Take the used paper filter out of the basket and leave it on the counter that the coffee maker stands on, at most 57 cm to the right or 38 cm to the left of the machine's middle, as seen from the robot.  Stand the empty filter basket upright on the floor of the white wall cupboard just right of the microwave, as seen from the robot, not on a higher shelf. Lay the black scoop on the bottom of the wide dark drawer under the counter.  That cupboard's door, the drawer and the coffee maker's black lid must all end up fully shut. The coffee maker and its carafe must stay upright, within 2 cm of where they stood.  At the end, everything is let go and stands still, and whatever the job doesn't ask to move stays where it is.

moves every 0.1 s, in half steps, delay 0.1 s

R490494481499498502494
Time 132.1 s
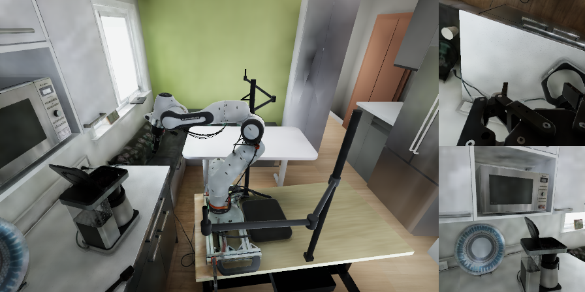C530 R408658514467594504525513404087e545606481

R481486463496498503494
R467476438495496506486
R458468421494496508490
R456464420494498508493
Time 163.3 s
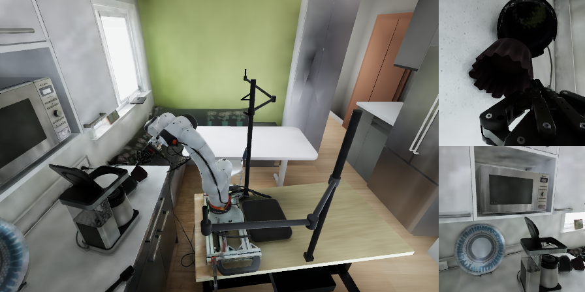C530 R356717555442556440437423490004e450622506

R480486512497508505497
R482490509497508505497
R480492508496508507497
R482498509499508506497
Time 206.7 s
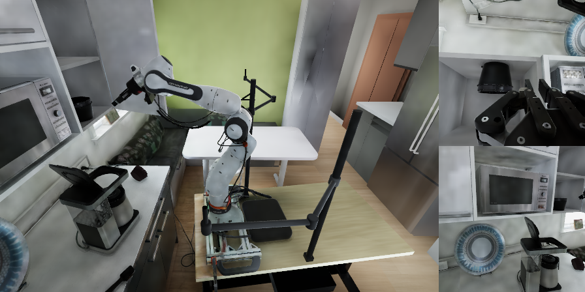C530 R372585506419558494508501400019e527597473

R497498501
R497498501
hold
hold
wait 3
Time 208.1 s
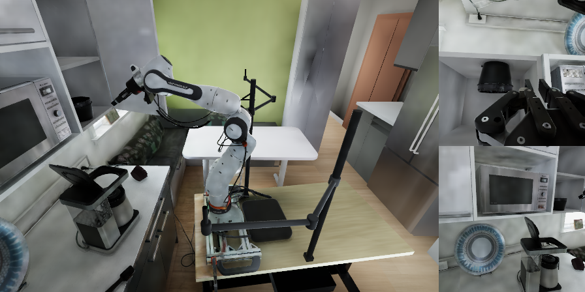C530 R371584507418557494508500400019e527597473

R594512536500518487495
R606516535501520485500
R611522534502522483500
R611526534502524483500
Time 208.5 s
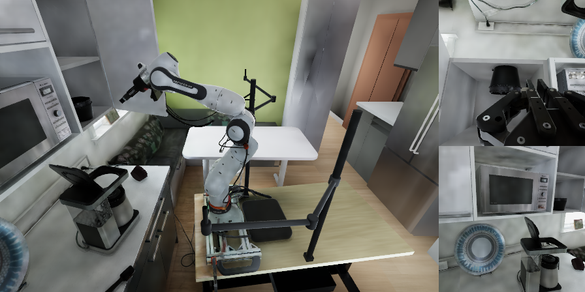C530 R381583513420560499501501400014e531599470

R613530535503524481500
R585528522501518485500
R584528524501520485494
R587530528501522485494
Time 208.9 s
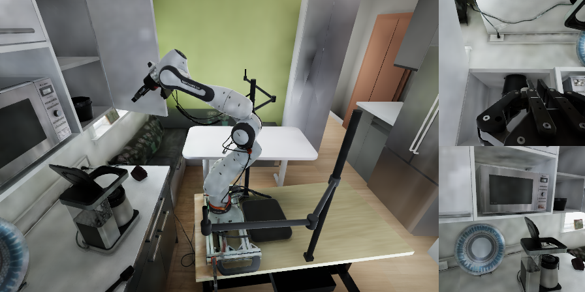C530 R394584518424565506494502400013e537601466

R599530536502524483500
R579528526500520487500
R583526528500520487500
R588528530501520485500
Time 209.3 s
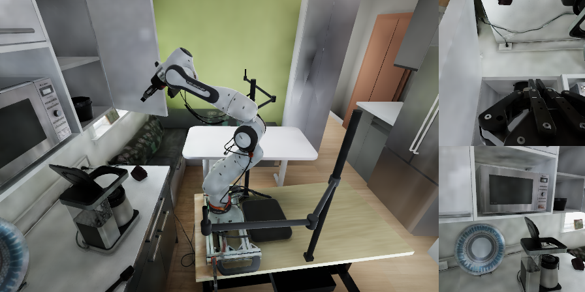C530 R404585522428568512486503401008e540603463

R599530539502524483500
R581526531500520487500
R583526535498518490494
R584528542497518489494
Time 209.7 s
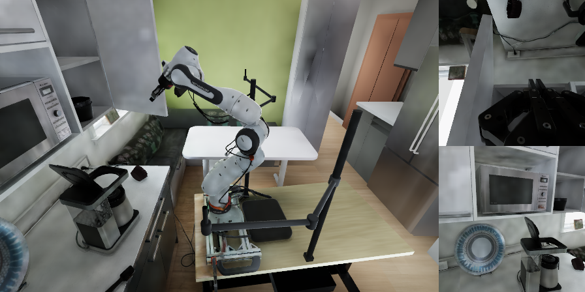C530 R414586527433572518479505402007e543605460

R593532551495518488500
R589536563490512493500
R583536571488506498500
R575538576484500501500
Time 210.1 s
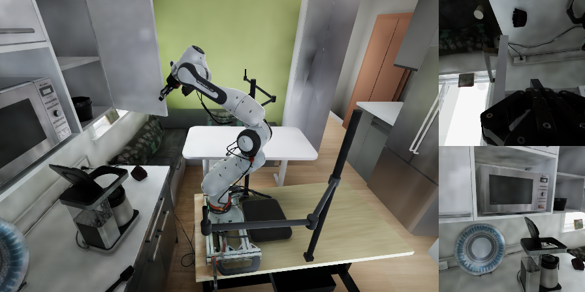C530 R424588535435574519474502404001e545607459

R560542579481492506498
R543544577476484512498
R527538564475482514498
R515538567472480515498
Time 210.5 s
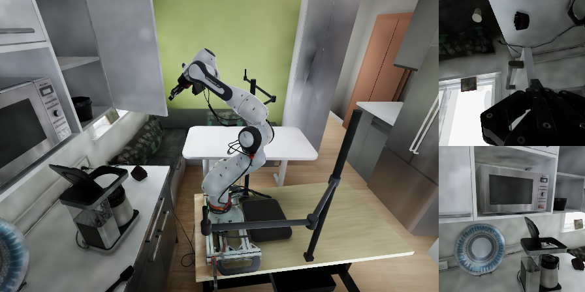C530 R434592548431572512476493403001e548608464

R505536568472478515498
R500528561476480512498
R472520544482484509498
R451512524487488502498
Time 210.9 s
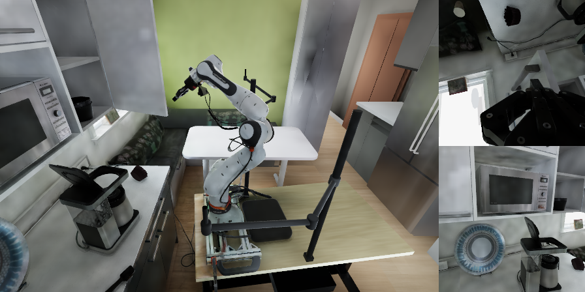C530 R435597559424565497485479403001e549607473

R438508510491492500498
R437508508495494497498
R449508511
R459508514
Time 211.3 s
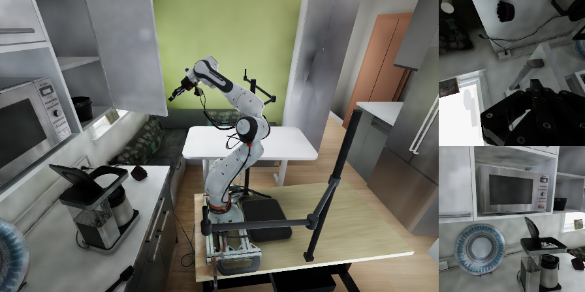C530 R428598560424564491490474404001e545605479

R466506514
R472504510
R473504508
R474506507
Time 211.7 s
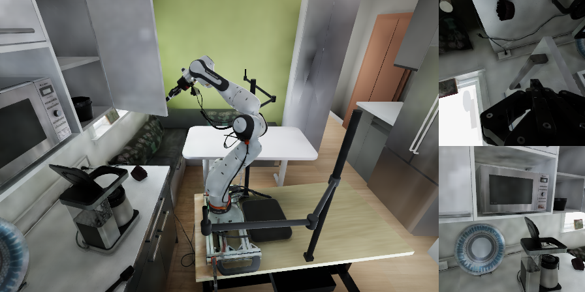C530 R423598561424565490490474404001e542604481

R474506507
R474506507
R480506508
R485506508
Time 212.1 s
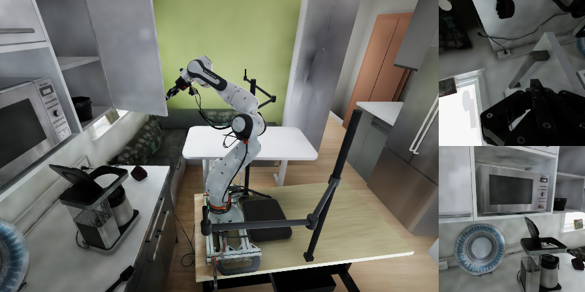C530 R421598561424565490491474404001e541603481

R489506508
R492504507
R495504506
R496502503
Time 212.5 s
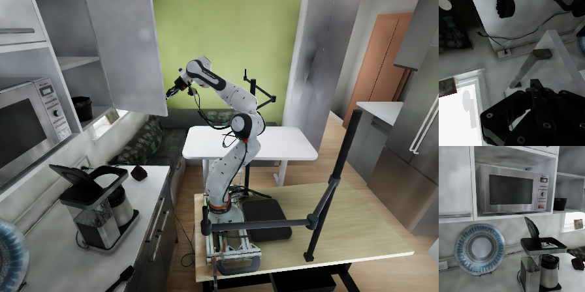C530 R419598561424565490490474404001e540603482

hold
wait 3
R497500489
R492502477
R488502467
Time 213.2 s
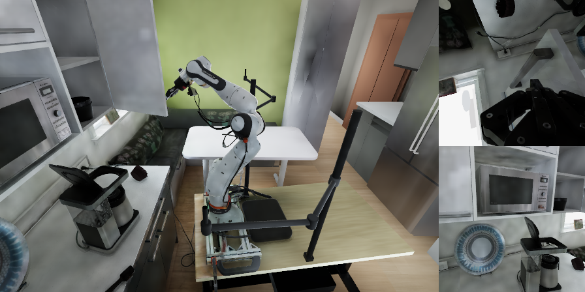C530 R419598561424564490491474404001e540603483

R486502459
R488506453
R490508450
R487510434499500502498
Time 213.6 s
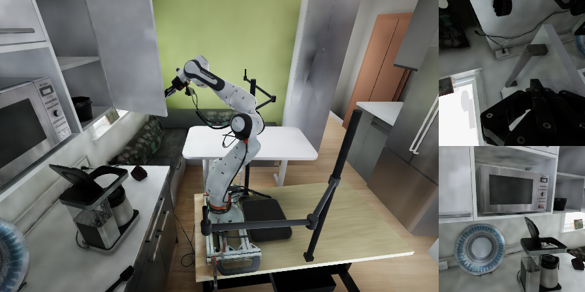C530 R416597557424565490491474404001e540603482

R482510423
R474512412
R469512405500500500498
R471512414
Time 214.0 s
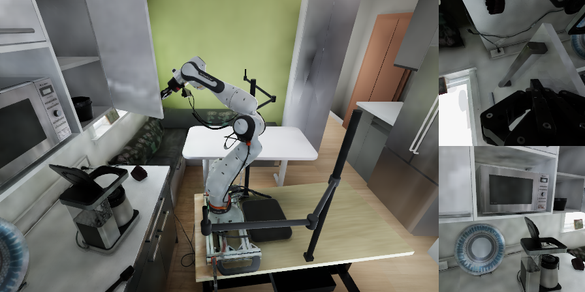C530 R411597548424564489493474404001e541603480

R465514416498500499498
R461514420
R454514419498500499498
R468512440
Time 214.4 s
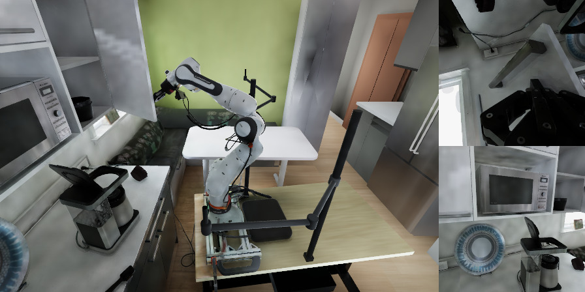C530 R404597536424564488494474404001e542603478

R461512441500498500498
R452512441
R439510436
R449510446
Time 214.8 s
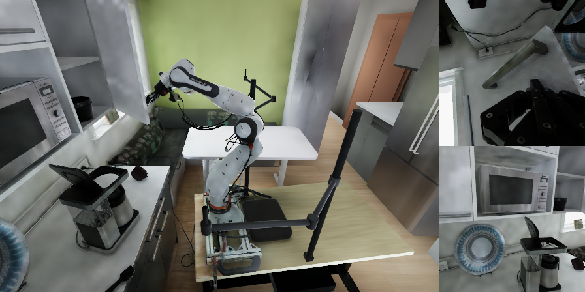C530 R398597528424564487495474403001e540603477

R440510446498500499498
R435510448
R427510446498498499498
R442508456
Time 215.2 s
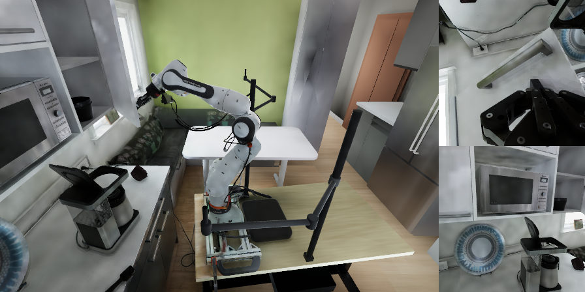C530 R389598521424564486496474403001e537601477

R436504458
R430500461
R419496460500504500498
R434498467
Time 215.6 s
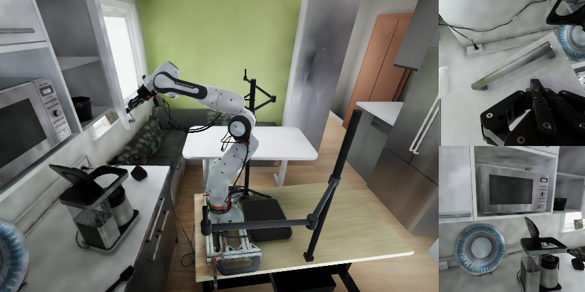C530 R379599514425564485497474403001e531599478

R425498470500506500498
R420498471498508499498
R411496471498510499498
R428496478498508499498
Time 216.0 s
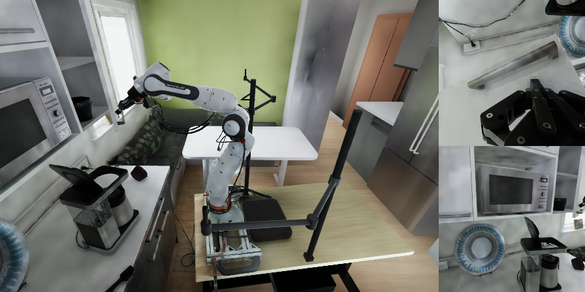C530 R369599510424564487495474404001e524596478

R422496481500508500498
R416496487500508500498
R409496488500510500498
R405496491501510498498
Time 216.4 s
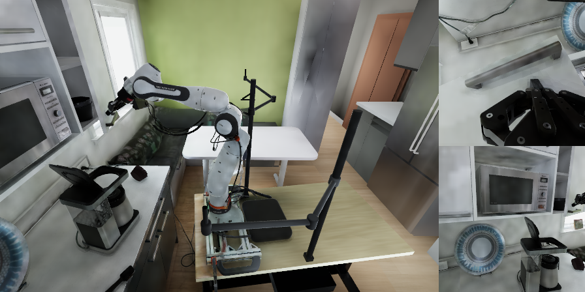C530 R357599507424564489492473404001e515595478

R411496494501510498498
R420496498503508499498
R446496503503508499498
R457496504503506499498
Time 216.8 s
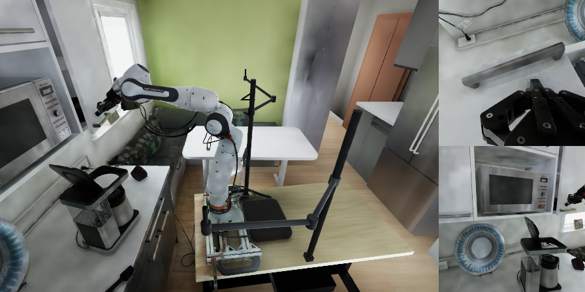C530 R345599505424564490489472405001e504594478

R468494506503506499498
R470492505503506499498
R476494503503506499498
R478496502504506497498
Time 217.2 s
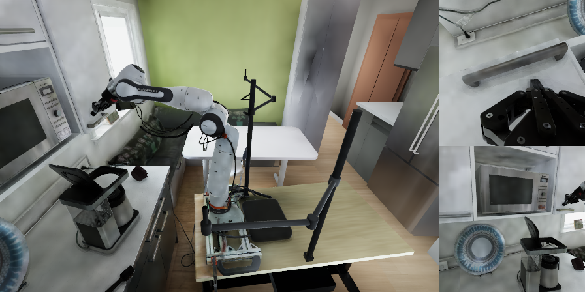C530 R340599505423564491488472405001e499594478

R478496502504504497498
R483496502
R483498502
R485498503
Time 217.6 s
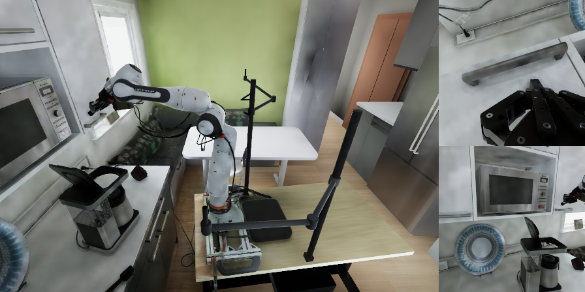C530 R337599505423564492487472405001e496594479

R487498502
R487498502
R487498502
R487498502
R487498502
R487498502
R487498502
R487498502
R487498502
R512498502
R538498502
R566500490505504496498
R594502477505504494498
R615508466506504489498
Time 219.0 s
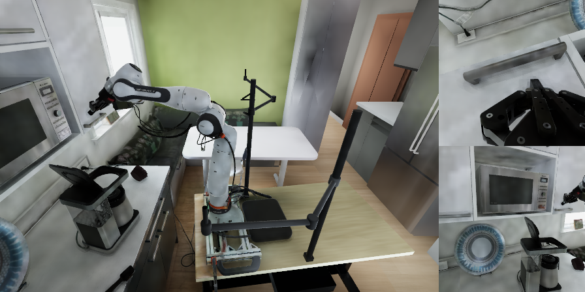C530 R338598505423564493486473405001e498594478

R599512466505502491498
R591518451506502485498
R581524436508502481498
R575528422510504476498
